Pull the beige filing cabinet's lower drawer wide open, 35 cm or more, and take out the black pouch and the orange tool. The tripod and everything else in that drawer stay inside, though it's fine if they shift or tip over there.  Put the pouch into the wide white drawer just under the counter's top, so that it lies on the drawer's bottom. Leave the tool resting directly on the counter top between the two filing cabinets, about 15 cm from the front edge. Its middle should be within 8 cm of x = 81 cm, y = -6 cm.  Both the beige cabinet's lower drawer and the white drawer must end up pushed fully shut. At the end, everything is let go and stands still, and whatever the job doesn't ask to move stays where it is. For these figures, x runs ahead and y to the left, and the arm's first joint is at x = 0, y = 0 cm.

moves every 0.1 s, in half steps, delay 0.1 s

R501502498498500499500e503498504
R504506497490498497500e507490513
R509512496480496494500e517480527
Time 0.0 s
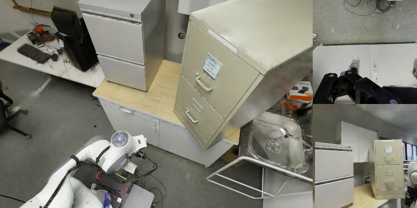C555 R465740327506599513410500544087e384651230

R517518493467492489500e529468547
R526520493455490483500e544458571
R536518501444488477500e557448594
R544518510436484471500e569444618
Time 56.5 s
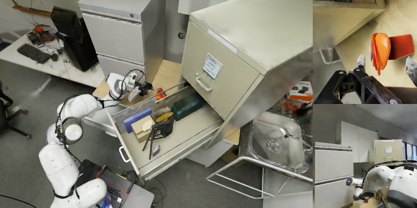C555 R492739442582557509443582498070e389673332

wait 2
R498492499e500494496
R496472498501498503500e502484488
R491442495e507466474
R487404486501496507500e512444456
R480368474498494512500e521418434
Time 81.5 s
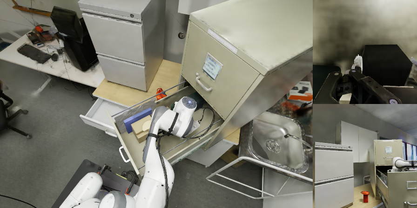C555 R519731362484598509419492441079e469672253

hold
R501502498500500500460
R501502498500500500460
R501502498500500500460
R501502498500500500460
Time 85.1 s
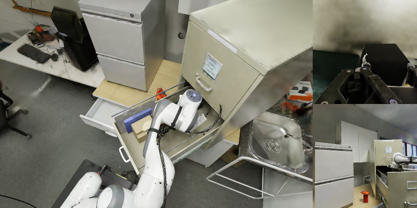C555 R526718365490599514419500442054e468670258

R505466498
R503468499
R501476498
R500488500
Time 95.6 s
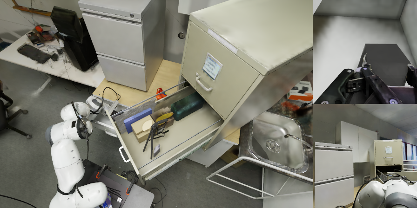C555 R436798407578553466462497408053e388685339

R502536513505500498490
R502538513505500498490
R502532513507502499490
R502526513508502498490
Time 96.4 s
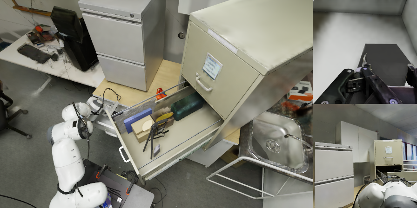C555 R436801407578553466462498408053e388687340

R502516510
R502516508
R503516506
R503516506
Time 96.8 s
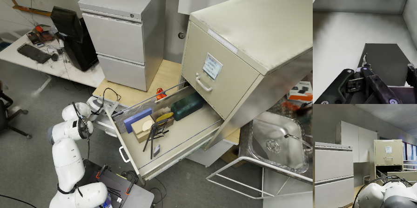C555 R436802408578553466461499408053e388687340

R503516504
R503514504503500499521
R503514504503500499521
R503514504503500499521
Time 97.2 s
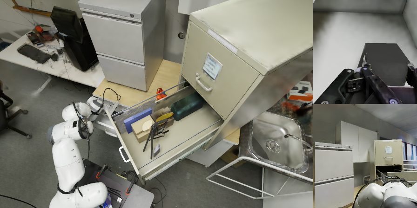C555 R436802408578553467461499408060e388688341

R504512502501500498513
R504502502
R503494504
R501490503
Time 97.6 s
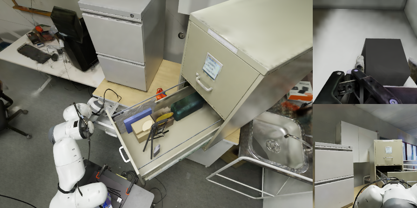C555 R436805408578553467461500408074e388690341

R502488501
R501490498
R502492496
R500492496
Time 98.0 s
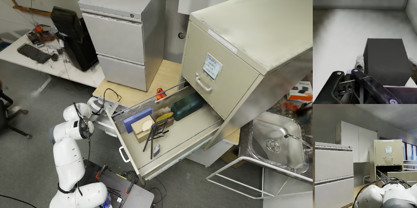C555 R436805409578553467461501408074e388689341

R500492496
R488472501
R474454507
R451420512497496501500
R431394515497492501500
R418378502497480501500
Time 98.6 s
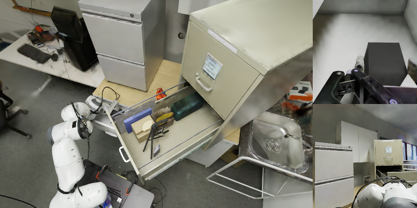C555 R432796411579552468462501407074e386685339

R412372483497468501500
R405384457497456501460
R402398432496450498460
R406432421497452501460
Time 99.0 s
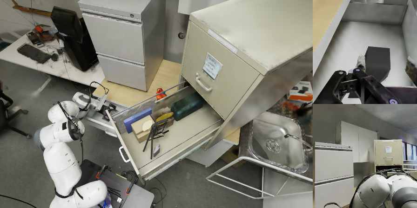C555 R417778411584551482478502402060e381674330

R413464420497458501466
R423484423499462502476
R451498442501474503487
R452502450504476502500
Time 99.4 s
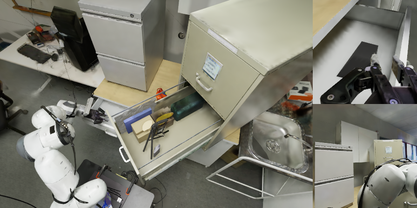C555 R403773402587550497496499400025e379663319

R446502453504474502500
R432502448504472502500
R444500457504478502500
R439504457504472502474
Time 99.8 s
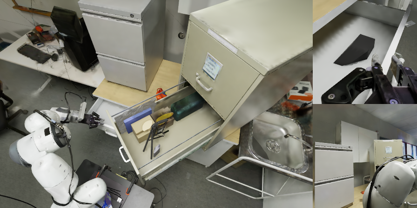C555 R394774395587549506507499400026e377659314

R438508458504466502474
R441512457504466502478
R449524459504460502488
R457536466504452502500
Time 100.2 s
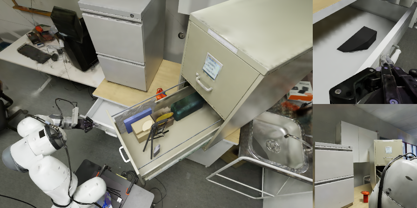C555 R385775390585549519523499403000e376657310

R474550477504448502500
R489560483502446501500
R498566487502446501500
R500562491501450503500
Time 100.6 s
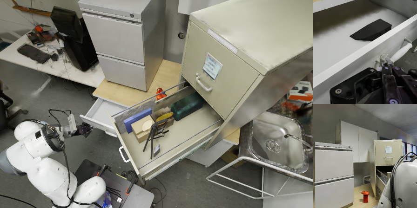C555 R382784389578547542548500412000e375656307

R500548491501462503500
R499542493500468504500
R497536496500472504500
R497536496498474504500
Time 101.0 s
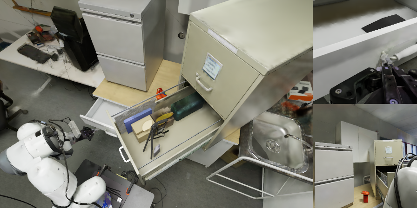C555 R382790389569546556563500423000e375656307

R498534495499478502500
R498532495499482502500
R497532496501484503500
R496532498500484504500
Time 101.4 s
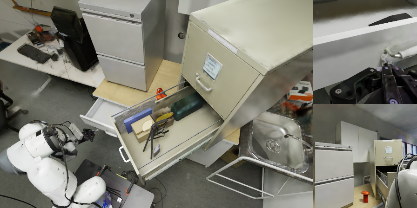C555 R382793389563546562571499429000e375656308

R496532498498484504500
R499528497498486504500
R499522497498492504500
R498518495498494504500
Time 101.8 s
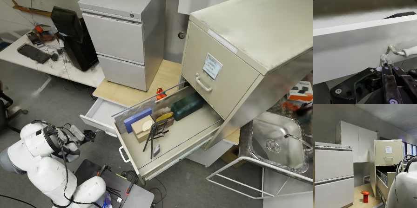C555 R382795389559546566575499434000e374657309

R497514496
R497514496
R497514496
R500510496
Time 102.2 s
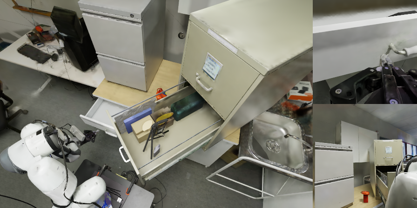C555 R381796389558547567576499435000e374657309

R499508497
hold
hold
hold
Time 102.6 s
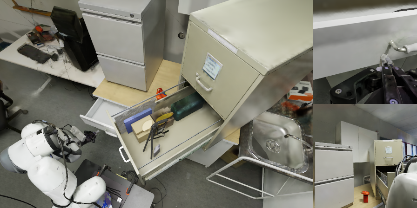C555 R382797388557547567576500435000e374657309

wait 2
R506498514
R512498529
R518498543
R518500555
R520504560
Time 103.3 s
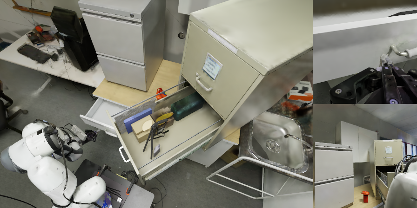C555 R384797392557547568576500435000e375657310

R522506561
R524508569
R527508578
R529506590
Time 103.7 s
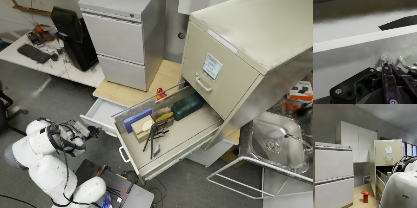C555 R387797399557547567576502435000e376659313

R539504606
R542504617
R545504624
R547504625
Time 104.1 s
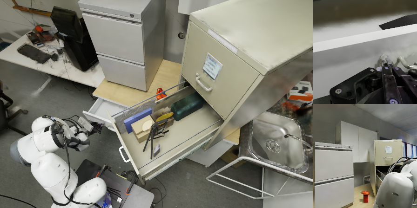C555 R391797410557548567576502435000e378661317

R547504625
R534504597
R534504597
R537504601
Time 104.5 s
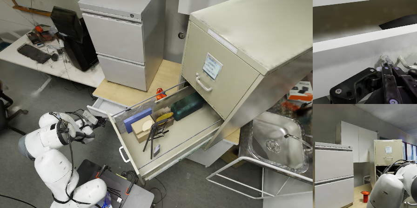C555 R396797423557548567576501435000e380665323

R541504610
R534504593
R536504598
R539504602
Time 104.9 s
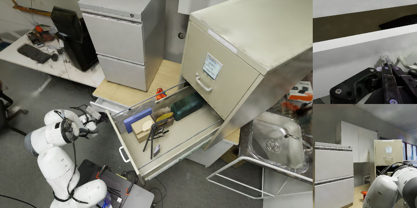C555 R400797433557548567576501435000e381669327

R536504594
R535504588
R529504581
R528504571
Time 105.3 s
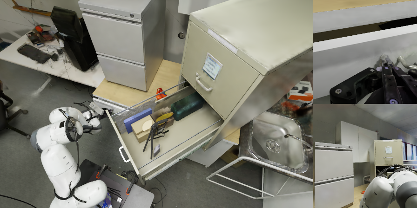C555 R404797442557548567576501435000e383673330

R524504565
R522504561
R521504559
R518504548
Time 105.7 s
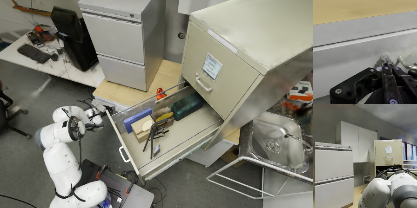C555 R407797448557547567576501435000e384676333

R516504547
R515504544
R516504542
R516504542
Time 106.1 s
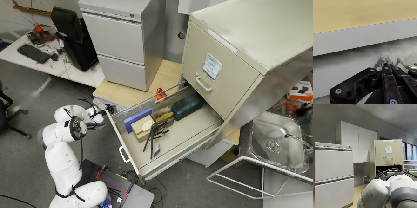C555 R408797451557547568576500436000e385678334

R516504542
R516504542
R513504539
R500500500500500500500
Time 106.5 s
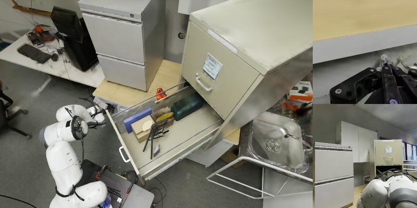C555 R409797453557547568577500436000e385679335

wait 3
R494496486
R488492471
R484488458
R483480450
R486472450
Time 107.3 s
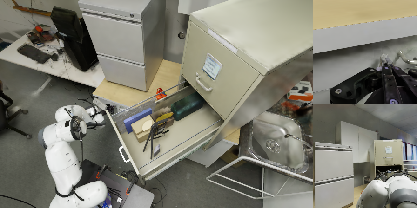C555 R406799450556548568577500437000e384678334

R490468454
R496468460
R498470465
R499474468
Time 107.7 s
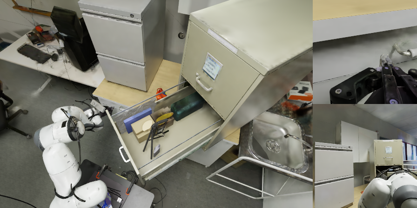C555 R404797445555548568577500437000e383675332

R498474470
R498476470
R497476471
R499476477
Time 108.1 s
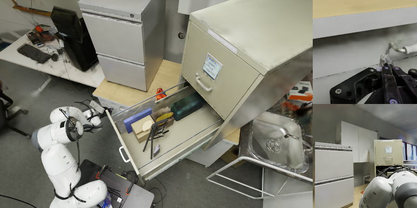C555 R403796443556548568577500437000e383673330

R502478483
R503480486
R504480488
R504482488
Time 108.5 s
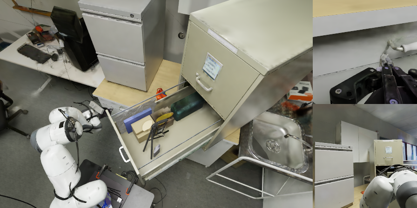C555 R403796441556548568577500437000e383672329

R503480490
R502484492
R499488493
R497494496
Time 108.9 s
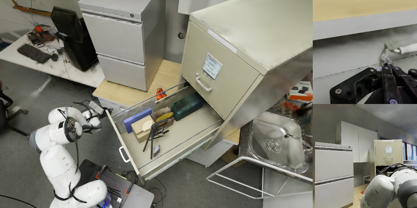C555 R404793441557547568577500436000e383670328

hold
hold
R499504502
R502504501
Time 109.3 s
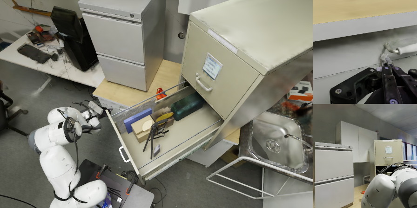C555 R403793440557546568577500436000e383670328

R504504502
R504504502
R503504504
R501504503
R501504503
R498504504
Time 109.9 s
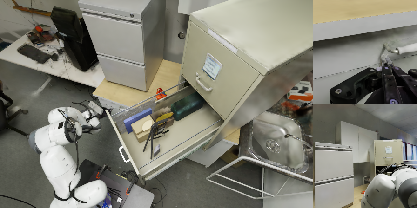C555 R404793440557547568577500436000e384669328

R498502504
R498502504
R500502504
R500502504
R500502504
R500502504
R499496502e502500501
R500480500501504503500e508488493
R501454494502508505500e517470480
R503420486504514509500e531448462
R506384472503520511500e544424438
R511352449501524514500e556402412
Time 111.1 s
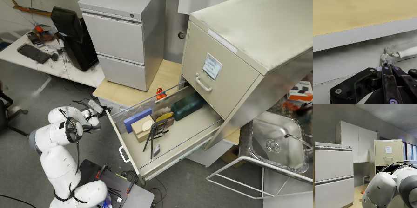C555 R403786442558546567574506433000e387665325

R517326425500528513500e562388383
R523308401500528513500e565380356
R527298376498528512500e563382330
R533298352497526510500e556392305
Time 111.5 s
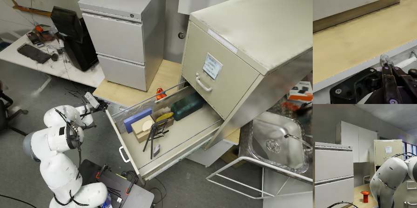C555 R405760436563549560563513423000e394653311

R541302329496526507500e543406283
R547314310495526504500e527426265
R549332293493526501500e511448252
R555354280493526496500e492474247
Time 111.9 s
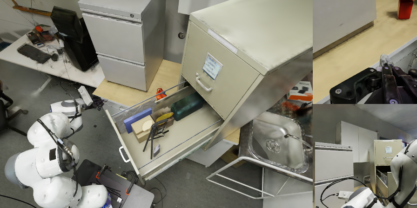C555 R410730416570550551551516415000e399642284

R562376272491526491500e469502246
R565402270491526486500e449528254
R566428273490528485500e431552267
R567450280491530484500e419574285
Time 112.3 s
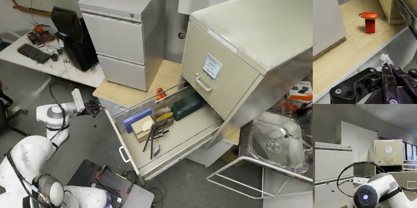C555 R418711387579547539539511408000e394642253

R567468293491532484500e410592307
R567482309492532485500e406602332
R563494330491530486500e406608357
R557500349492528489500e413608382
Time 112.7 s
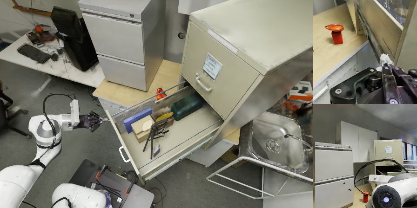C555 R427707360589540523523504403000e383651230

R549504374495524493500e424600405
R536506402496518495500e439586427
R523506431496512500500e457566448
R512508456498506504500e473544465
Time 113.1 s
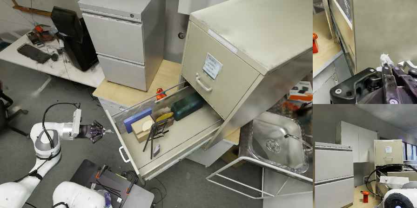C555 R434707345593535512512501401000e374662220

R504508475497504505500
R499510486499502506500
R497512489498500508500
R496512491498500508500
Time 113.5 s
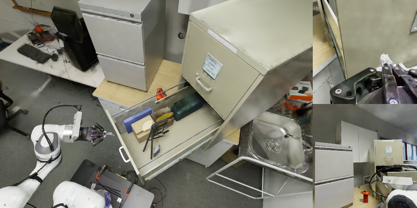C555 R435706343593534510511501401000e372665217

R496512491498500508500
R495508493499500506500
R497504496
hold
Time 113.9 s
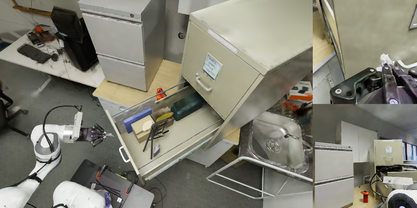C555 R434708342592537510510500401000e371666217

hold
hold
hold
hold
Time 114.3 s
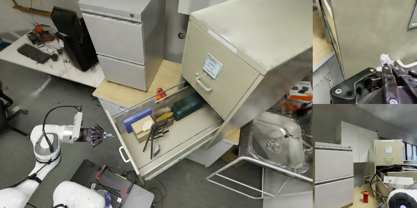C555 R434707342592537510510500401000e371666216

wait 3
R508502506
R517502511
R524500515
R529498518
R533496520
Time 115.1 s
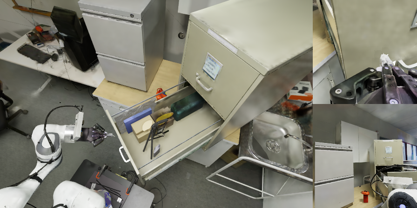C555 R436708343592538510510501401000e370666217

R534496520
R536498521
R535500523
R537500524e516462533
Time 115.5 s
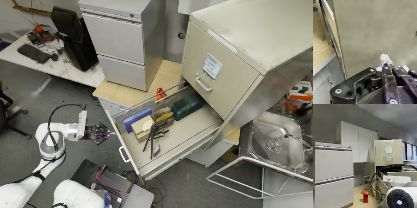C555 R440708345592538510510501401000e368665220

R538500527e517460536
R552500534
R568500543
R586500555
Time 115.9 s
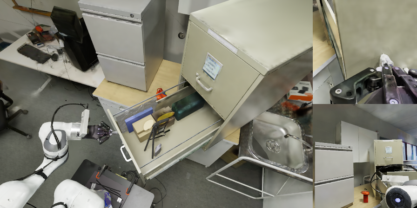C555 R444708347592537510511500401000e368663223

R601500562
R588500556
R592500558
R595500560
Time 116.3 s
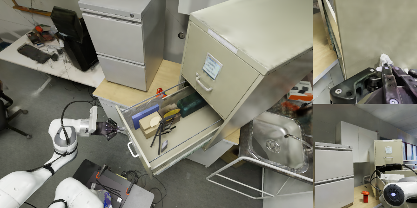C555 R454708353592537511512499401000e366658232

R602500563
R609500567
R613500569
R616500571
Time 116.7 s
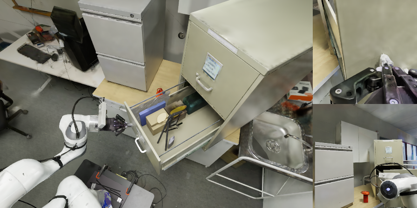C555 R465708359593536511512499401000e368652243

R597500560
R599500561
R601500562
R609500567
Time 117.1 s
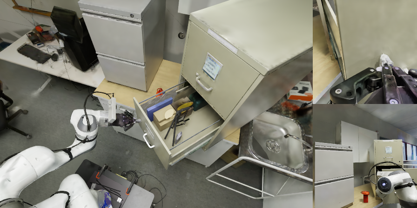C555 R475708365593537510511498401000e373646255

R595500560
R601500562
R606500565
R613500569
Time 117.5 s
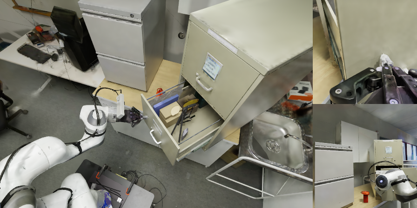C555 R485708371592537510511498401000e380643264

R601500562
R606500565
R609500567
R616500571
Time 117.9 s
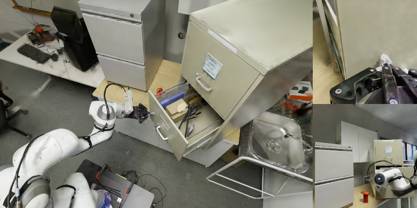C555 R495708377592538509511498401000e390640271

R602500563
R608500566
R611500568
R618500572
